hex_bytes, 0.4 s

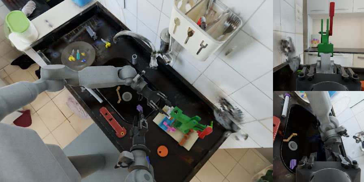R 9 763 157, -1 48 88, 54 -74 41, 43. L 166 800 183, 75 0 -66, -66 0 -75, 46. Camera 1080, 0 94 34, 100 0 0

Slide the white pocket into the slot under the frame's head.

800800800800800800812801806885800800800FFF
